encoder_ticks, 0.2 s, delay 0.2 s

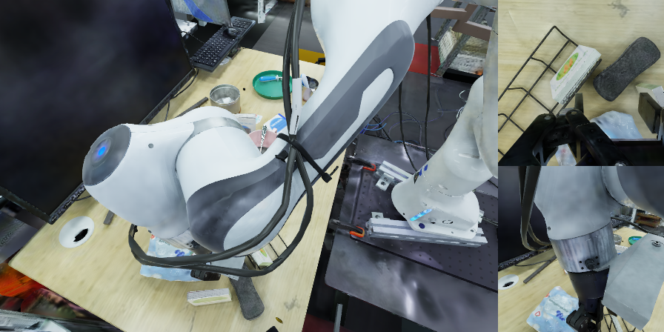R joints 5 26 39 -105 -10 110 43, 411 373 167, -30 -12 -95, -8 99 -10, 57. Camera 320 497 684, 23 -53 -82, -92 -39 0
2107,2347,2491,853,1930,3296,2536,57

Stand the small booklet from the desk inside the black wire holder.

2147,2481,2507,1015,1885,3215,2331,66
